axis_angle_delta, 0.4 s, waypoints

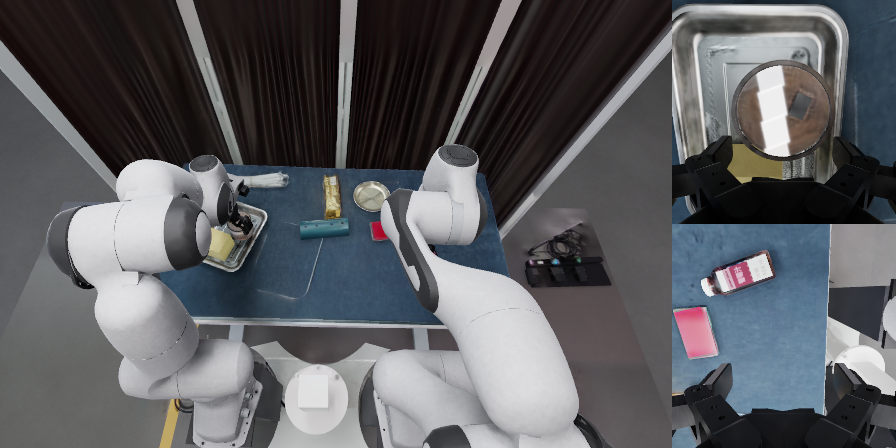R 326 -243 295, -3 1 -100, -100 1 3, 85. L 470 304 73, -1 0 -100, -33 -94 1, 85. Camera -98 -41 1116, 50 1 -87, 4 -100 1

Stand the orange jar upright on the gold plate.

left position: 2.5 -1.0 -2.2; rotation: -0.51 -0.86 0.11 0.3; gripper: 8.5
